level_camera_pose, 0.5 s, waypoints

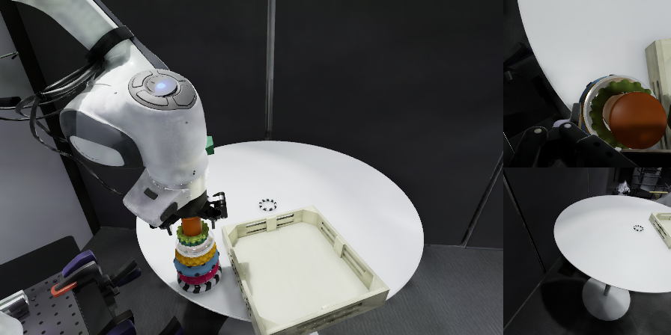R -127 384 419, -8 93 36, 98 0 21, 82. Camera 536, 0 49 87, 100 0 0
R468596355492593536598500521082

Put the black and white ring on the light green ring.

R470592348492593536598500521087
